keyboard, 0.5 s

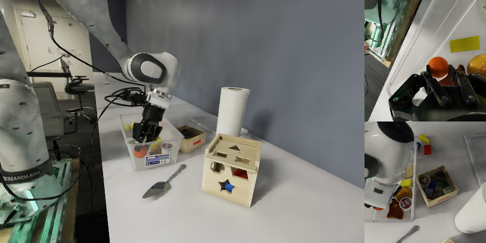R -134 317 589, -27 93 -23, 50 34 80, 44. Camera 374, 2 33 94, 100 -5 0

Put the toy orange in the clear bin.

> f8 x40
